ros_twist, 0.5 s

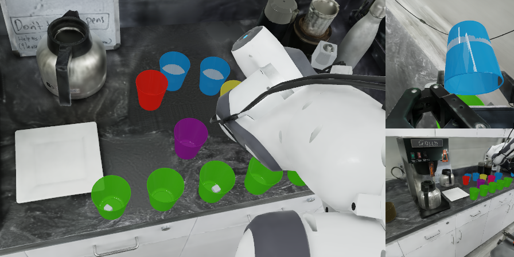R 482 -350 146, -48 -63 -61, -80 60 1, 70. Camera 178 164 854, 49 -26 -83, -24 -96 15

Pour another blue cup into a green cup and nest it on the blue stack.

twist: {linear: {x: 0.014, y: 0.022, z: 0.005}, angular: {x: -0.54, y: 0.41, z: 0.00}}
gripper: {position: 0.031}
